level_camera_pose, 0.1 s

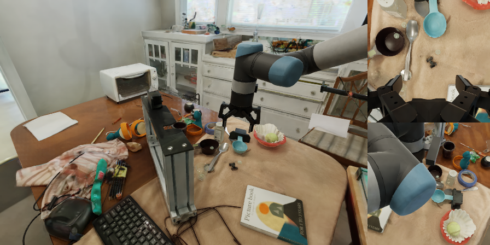R 198 392 603, 0 100 0, 93 0 -36, 85. Camera 579, -1 51 86, 100 2 0
R549598401500600500593500464085

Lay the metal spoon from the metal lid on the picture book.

R536619405500600500589500454085
